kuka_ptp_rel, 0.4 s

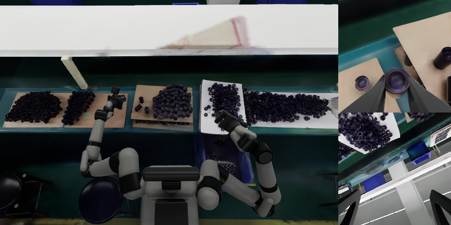R joints 42 70 126 -141 28 -38 -90, 275 -266 422, 79 -3 -61, 34 85 40, 89. L joints -5 51 5 -110 40 38 -24, 577 302 139, 76 -38 -52, -44 -90 1, 26. Camera -117 17 1197, 48 -2 -88, -2 -100 1

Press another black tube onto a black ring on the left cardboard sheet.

R: GRIP(89.2)
L: PTP_REL {A1 -1.01, A2 -5.40, A3 -3.57, A4 16.28, A5 -7.84, A6 -11.21, A7 -4.20}
L: GRIP(0.0)
